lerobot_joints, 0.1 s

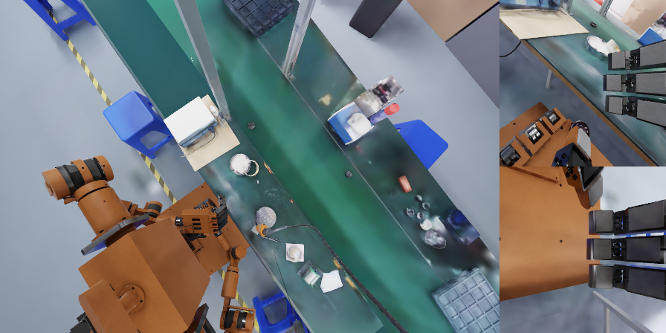R joints 103 -91 -143 -46 -47 -53 44, 72 81 -167, -16 -8 -98, -77 -61 18, 14, tips -134 -60 124, -112 -76 118, -91 -103 116, -69 -128 104. L joints -46 -76 -43 110 -21 25 -103, 177 72 43, 17 43 -89, 95 15 26, 57, tips -132 58 130, -150 121 129, -123 147 129, -101 174 116. Camera 424 53 1168, 5 8 -100, 81 -58 -1
{"right_j1.pos": 103.3, "right_j2.pos": -91.0, "right_j3.pos": -143.4, "right_j4.pos": -45.8, "right_j5.pos": -46.6, "right_j6.pos": -52.9, "right_j7.pos": 43.7, "right_grip.pos": 12, "right_thumb_x.pos": -134.4, "right_thumb_y.pos": -60.1, "right_thumb_z.pos": 123.7, "right_index_x.pos": -112.4, "right_index_y.pos": -75.9, "right_index_z.pos": 117.6, "right_middle_x.pos": -90.9, "right_middle_y.pos": -103.1, "right_middle_z.pos": 116.4, "right_ring_x.pos": -69.2, "right_ring_y.pos": -127.6, "right_ring_z.pos": 103.7, "left_j1.pos": -46.4, "left_j2.pos": -75.7, "left_j3.pos": -43.1, "left_j4.pos": 110.1, "left_j5.pos": -20.9, "left_j6.pos": 24.9, "left_j7.pos": -103.1, "left_grip.pos": 47, "left_thumb_x.pos": -132.0, "left_thumb_y.pos": 58.3, "left_thumb_z.pos": 130.1, "left_index_x.pos": -149.6, "left_index_y.pos": 121.3, "left_index_z.pos": 129.4, "left_middle_x.pos": -123.2, "left_middle_y.pos": 146.7, "left_middle_z.pos": 129.1, "left_ring_x.pos": -100.8, "left_ring_y.pos": 173.7, "left_ring_z.pos": 116.1}

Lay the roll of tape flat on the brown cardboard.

{"right_j1.pos": 103.9, "right_j2.pos": -91.2, "right_j3.pos": -143.6, "right_j4.pos": -45.5, "right_j5.pos": -46.8, "right_j6.pos": -53.0, "right_j7.pos": 44.2, "right_grip.pos": 12, "right_thumb_x.pos": -134.4, "right_thumb_y.pos": -59.9, "right_thumb_z.pos": 123.9, "right_index_x.pos": -112.6, "right_index_y.pos": -76.2, "right_index_z.pos": 117.7, "right_middle_x.pos": -90.0, "right_middle_y.pos": -102.4, "right_middle_z.pos": 116.1, "right_ring_x.pos": -68.8, "right_ring_y.pos": -127.2, "right_ring_z.pos": 103.6, "left_j1.pos": -52.4, "left_j2.pos": -68.8, "left_j3.pos": -46.5, "left_j4.pos": 121.4, "left_j5.pos": -33.5, "left_j6.pos": 12.1, "left_j7.pos": -102.7, "left_grip.pos": 46, "left_thumb_x.pos": -131.9, "left_thumb_y.pos": 58.4, "left_thumb_z.pos": 130.1, "left_index_x.pos": -150.0, "left_index_y.pos": 121.6, "left_index_z.pos": 129.4, "left_middle_x.pos": -123.2, "left_middle_y.pos": 146.8, "left_middle_z.pos": 129.2, "left_ring_x.pos": -100.2, "left_ring_y.pos": 173.1, "left_ring_z.pos": 116.2}
